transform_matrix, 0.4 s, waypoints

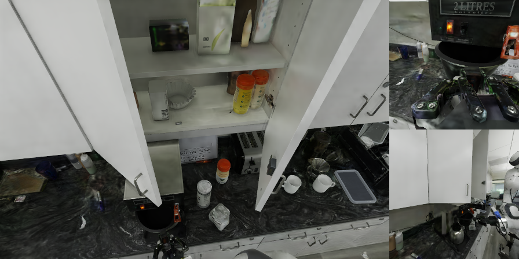R 414 79 309, 86 49 -15, 50 -86 3, 27. Camera 153 -60 1166, 70 6 -72, 9 -100 0
matrix: 0.114 0.501 0.858 0.414 0.100 -0.865 0.492 0.079 0.988 0.029 -0.149 0.309; gripper: 0.027

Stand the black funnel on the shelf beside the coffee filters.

matrix: 0.141 0.494 0.858 0.401 0.079 -0.869 0.488 0.075 0.987 -0.002 -0.162 0.314; gripper: 0.000
